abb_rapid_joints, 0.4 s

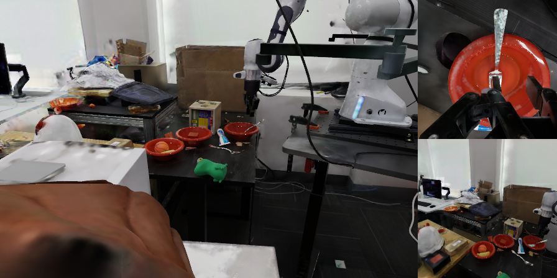R joints -38 41 13 -128 -35 166 -39, 473 -158 126, -2 0 -100, -70 71 1, 36. Camera 5 1104 558, 45 -80 -39, -87 -49 0
MoveAbsJ [-37.5,41.5,13.1,-127.9,-35.5,166.1,-39.1], vmax, fine, tool0;
g_MoveTo 36.0;

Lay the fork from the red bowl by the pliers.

MoveAbsJ [-36.5,43.6,12.0,-126.3,-36.8,167.6,-38.9], vmax, fine, tool0;
g_MoveTo 35.9;
